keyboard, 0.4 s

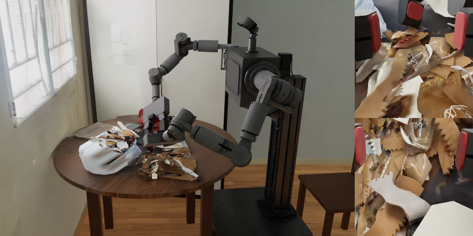R -114 817 1802, 4 60 -80, -73 57 38, 106. L -115 769 1714, -23 50 84, 97 5 24, 91. Camera 880, 0 34 94, 100 0 0

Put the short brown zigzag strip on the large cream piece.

L> a9 f11 w4 i3 e1 x16
